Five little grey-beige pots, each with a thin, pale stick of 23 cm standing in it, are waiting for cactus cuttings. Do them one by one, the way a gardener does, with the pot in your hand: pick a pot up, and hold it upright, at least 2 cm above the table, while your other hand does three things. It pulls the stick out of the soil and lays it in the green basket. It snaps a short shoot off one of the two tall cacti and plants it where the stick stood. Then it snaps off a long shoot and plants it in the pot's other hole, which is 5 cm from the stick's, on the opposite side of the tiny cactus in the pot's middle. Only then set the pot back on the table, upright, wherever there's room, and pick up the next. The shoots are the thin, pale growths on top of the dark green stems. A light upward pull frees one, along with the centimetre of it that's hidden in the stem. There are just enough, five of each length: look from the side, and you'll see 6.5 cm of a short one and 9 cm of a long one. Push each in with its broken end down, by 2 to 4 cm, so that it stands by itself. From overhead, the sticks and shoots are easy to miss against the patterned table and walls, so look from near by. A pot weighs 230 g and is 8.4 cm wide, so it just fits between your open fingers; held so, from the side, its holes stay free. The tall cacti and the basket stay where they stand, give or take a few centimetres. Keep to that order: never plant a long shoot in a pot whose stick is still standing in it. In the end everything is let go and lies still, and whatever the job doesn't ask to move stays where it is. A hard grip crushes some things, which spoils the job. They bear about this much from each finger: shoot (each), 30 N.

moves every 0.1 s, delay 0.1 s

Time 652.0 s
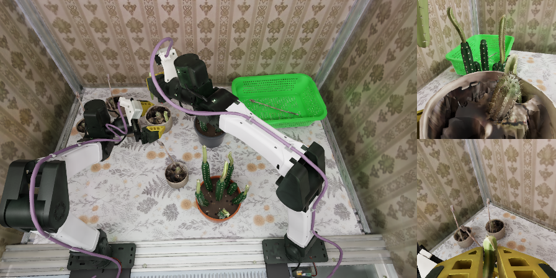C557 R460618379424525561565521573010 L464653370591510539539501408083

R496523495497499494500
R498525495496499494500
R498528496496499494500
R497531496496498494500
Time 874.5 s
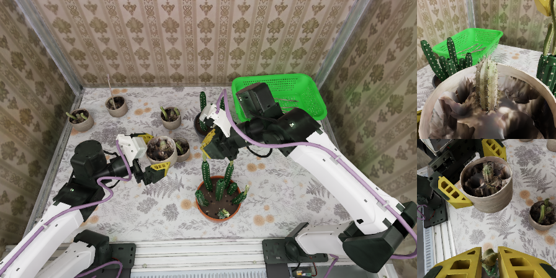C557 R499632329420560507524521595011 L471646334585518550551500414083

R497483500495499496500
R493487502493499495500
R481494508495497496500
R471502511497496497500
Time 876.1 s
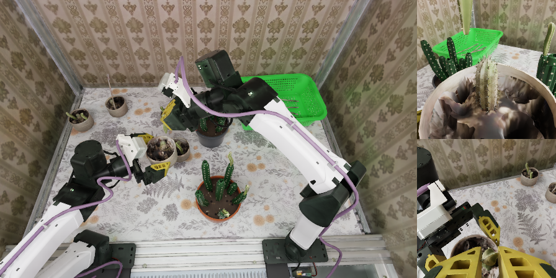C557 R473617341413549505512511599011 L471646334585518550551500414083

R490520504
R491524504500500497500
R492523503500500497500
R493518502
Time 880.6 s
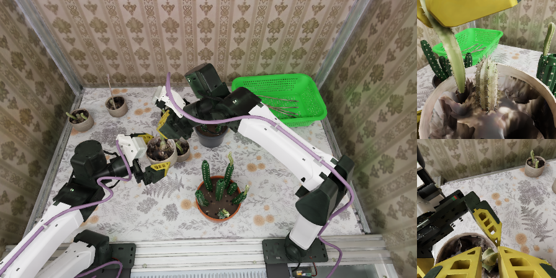C557 R469629342416554502511512599011 L471646334585518550551500414083

R500504499
R500500500
hold
hold
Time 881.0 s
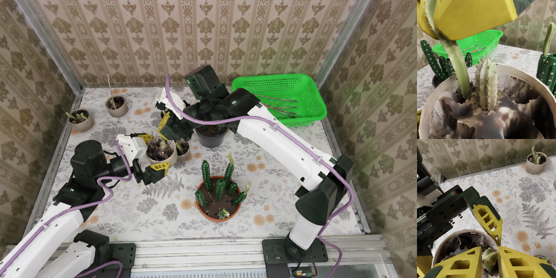C557 R469631341416555502510513599011 L471646334585518550551500414083

hold
R499500502
R498500505
R498505505499501500500
R498507504498500499500
R498507502
R499506502
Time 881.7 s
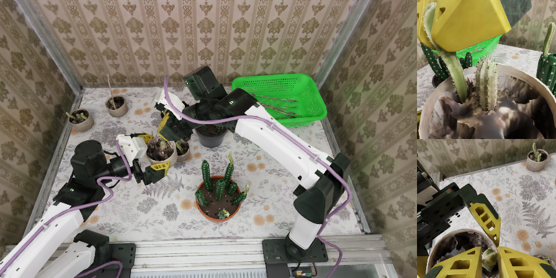C557 R469632342417556501511513599011 L471646334585518550551500414083

R499507501498500499500
R498508502
R498510502498500499500
R498512502497500498500
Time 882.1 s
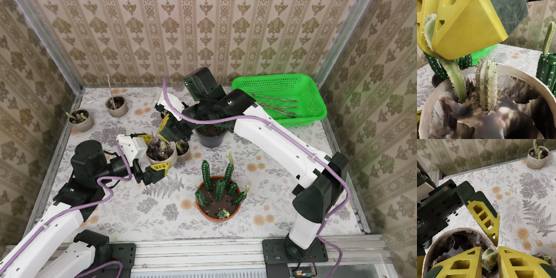C557 R468634342418557501511514598011 L471646334585518550551500414083

R498510502
R498508502
R500504500
R500503500 L500498500
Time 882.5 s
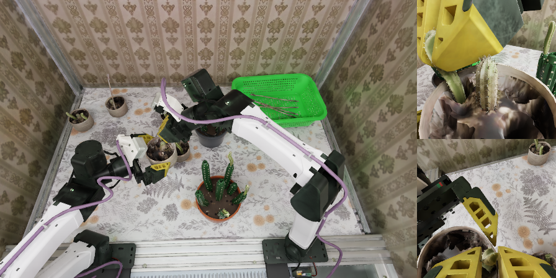C557 R468636343418558500511515598011 L471647334584518550551500414083

R500503500 L500498500
R500503500
R500503500
R500503500
R500503500
R500502500
R500502500
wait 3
R500501500500500500510
R500501500500501500510
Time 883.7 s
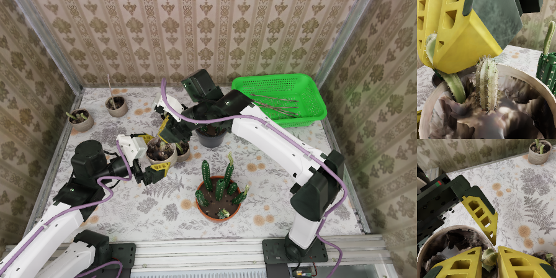C557 R468637343419558500511516598012 L471647334585518550551500414083

R499500499500500500506
hold
R499498500
R499498500
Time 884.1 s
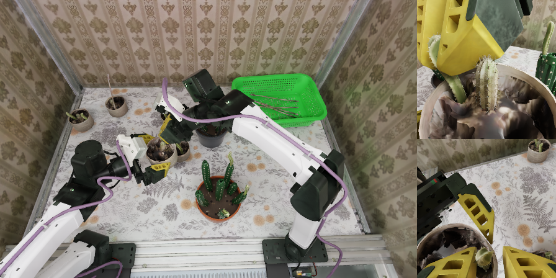C557 R469638344419558500511516598020 L471646333585518550551500414083

R506488499
R513478499
R524464498
R531451495
R536456485506502501500 L499504500
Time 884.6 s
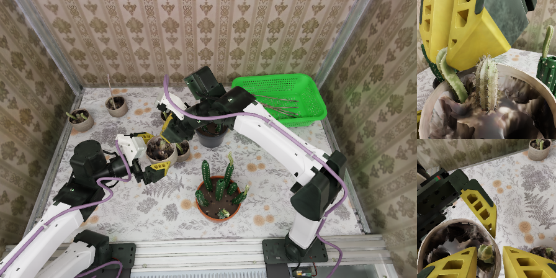C557 R471634343419559499512518598020 L471645334585516550551502414083

R537469471509503500500 L499506500
R535479463510503500500 L499505500
R533480461514504500507 L500505499
R528481463517505501507 L500505499
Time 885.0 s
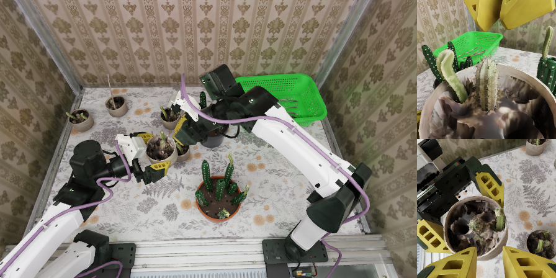C557 R481630336421561502515516598021 L472645334585516550551502414083

R525486467518507501500 L500505500
R525485471519508501500 L499505500
R525483475519510502500 L499504500
R524483477519511502500 L500503500
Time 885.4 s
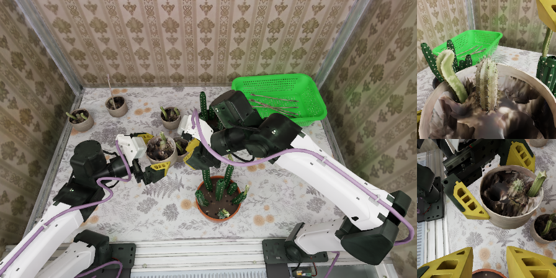C557 R489632322424564508515506599026 L471646334585517550551501414083

R525484476519511502507
R526485477518512502507
R527486479517513502500
R528486480517514502500
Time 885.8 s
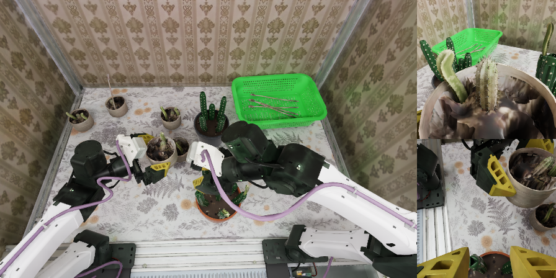C557 R496634309426565517517493598032 L471646334585518550551500414083

R529488480516514501500
R529490483514515500500
R526491495511515500500
R526493501509515500507
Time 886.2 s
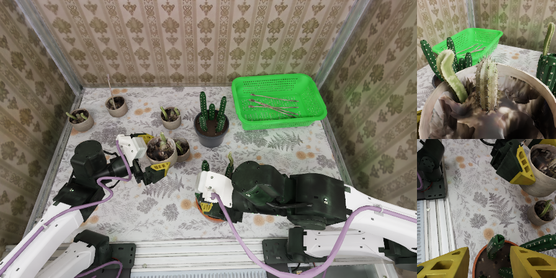C557 R501634296427564526518481597032 L471646334585518550551500414083

R526494502509515500507
R525493498508513500500
R524491500508512501500
R522491505507512502500
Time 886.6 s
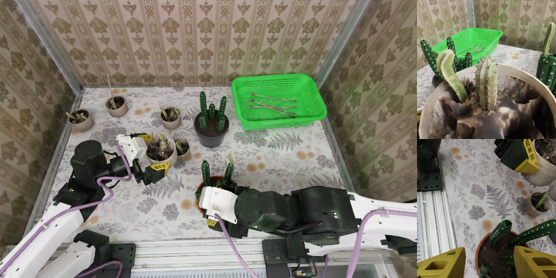C557 R504636291431565533521475594039 L471646334585518550551500414083

R521489507506511503500
R519489507506510503500
R519489507506510503500
R518488506506509504500
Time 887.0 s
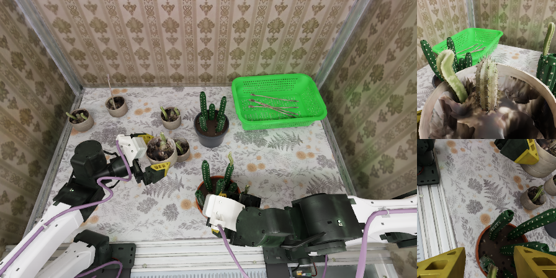C557 R507637289434565537524472593039 L471646334585518550551500414083

R517488506505509504500
R515487509505508504500
R513486512505508505500
R511485513504507505500
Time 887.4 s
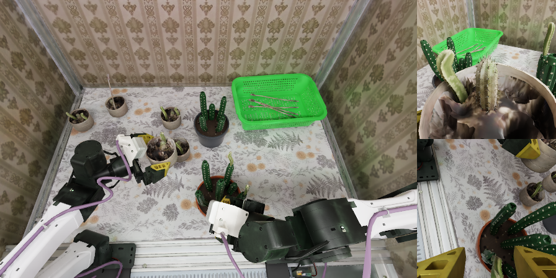C557 R509637287436566539525470592039 L471646334585518550551500414083

R510485512504506505500
R510485511504506505500
R510485511504506505500
R509486509503505505500
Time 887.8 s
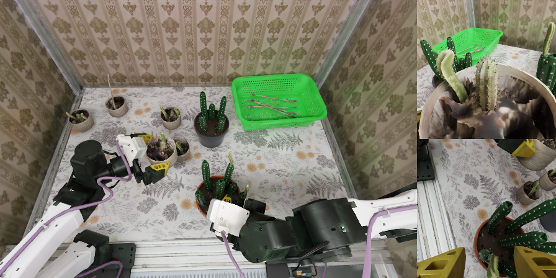C557 R510637288437565542528468591039 L471646334585518550551500414083

R506487507502503505500
R503490504502502503500
R500494502
R499497500
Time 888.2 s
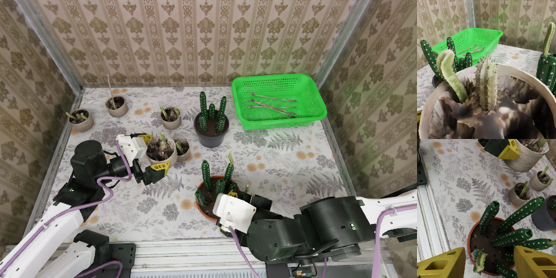C557 R512634290436561546532467589039 L471646334585518550551500414083

hold
R498500499
hold
R498501499
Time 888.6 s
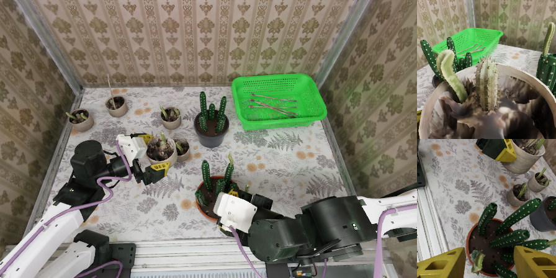C557 R512633291435561546533467589039 L471646334585518550551500414083

R499502499
R499502499
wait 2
R504505497
R508509495499500500500
R510512495499501500500
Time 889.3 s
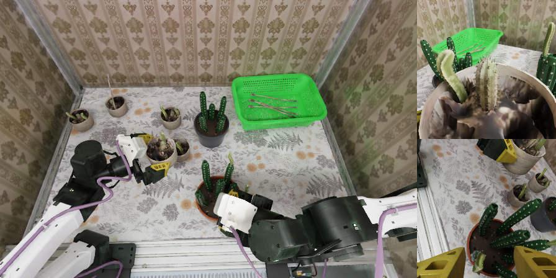C557 R512633290435561546532467589039 L471646334585518550551500414083

R510512499
R512513501500503499500
R511513502500504499500
R512515501500503498500
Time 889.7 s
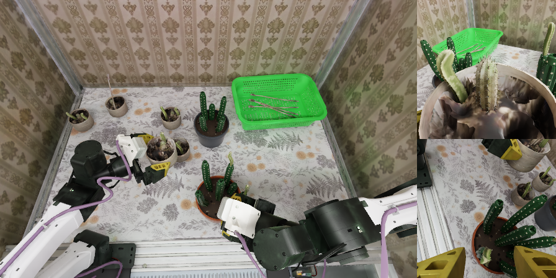C557 R513634288434560544532469590039 L471646334585518550551500414083

R512515501501503498500
R512515501501503498500
R511513502501503498500
R509511504501503498500
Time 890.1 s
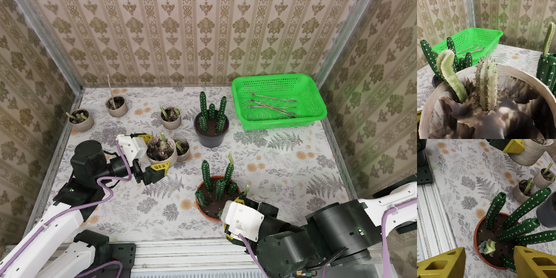C557 R515636287434561544533470590039 L471646334585518550551500414083

R508509504501503498500
R507509504502502498500
R506509504502502498500
R505509504502501498500
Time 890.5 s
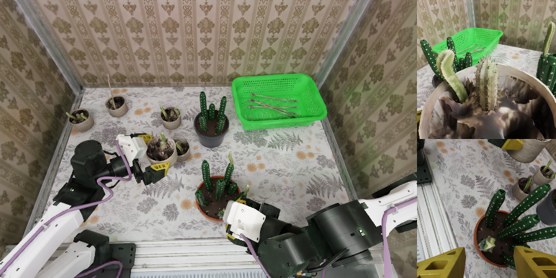C557 R516637287435561545534471589039 L471646334585518550551500414083

R505509504502501498500
R504506503
R503503502
R501501501
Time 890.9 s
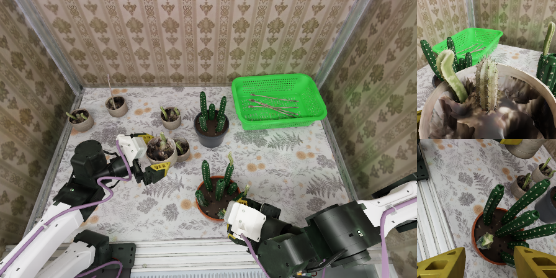C557 R517639287436561546535470589039 L471646334585518550551500414083

hold
hold
hold
R496504500502497499500
R491508500503494498500
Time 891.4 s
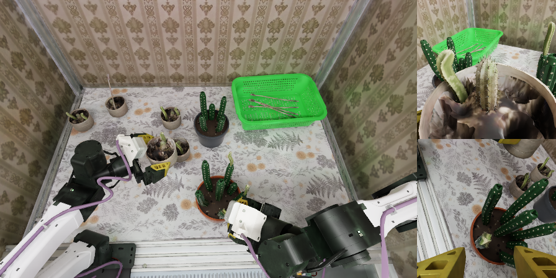C557 R517639288436561547535469588039 L471646334585518550551500414083

R488511502503494499500
R485507501500495502500
R484504498498496504500
R485501497497496505500
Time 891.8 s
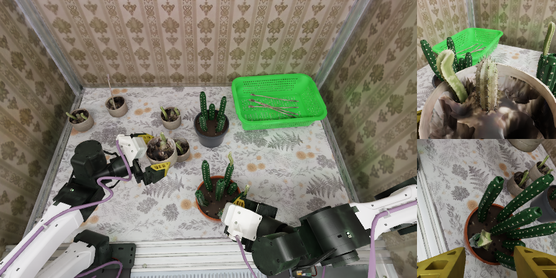C557 R517644290439562549532463587039 L471646334585518550551500414083

R487502497497497504500
R489502499497498504500
R490502499497498503500
R490502499497498503500
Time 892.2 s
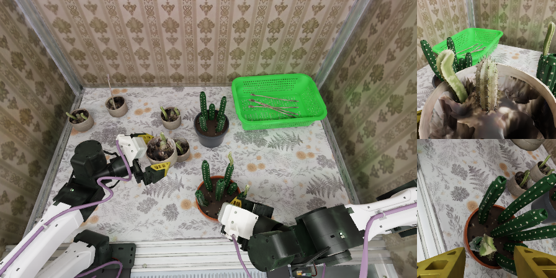C557 R516646291439562549532463587039 L471646334585518550551500414083

R490500497497497504495
R490498496497497504495
R491496495497497504490
R491495495497497504490
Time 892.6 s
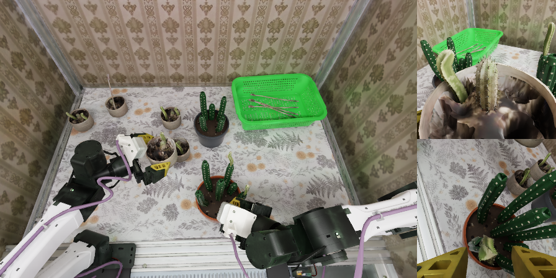C557 R515648291439562550532462587033 L471646334585518550551500414083

R491495495497497504490
R491495495497497504490
R493496496497497503490
R495497497498498502490
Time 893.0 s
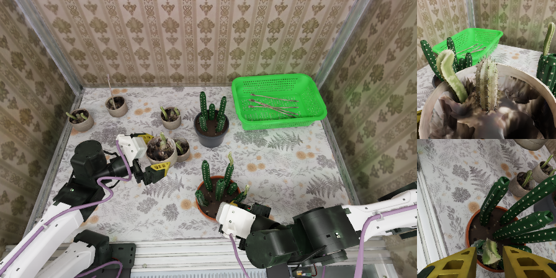C557 R515647291438562548532464587020 L471646334585518550551500414083

R497498498499499502492
R498498499
R499498499
R499498500
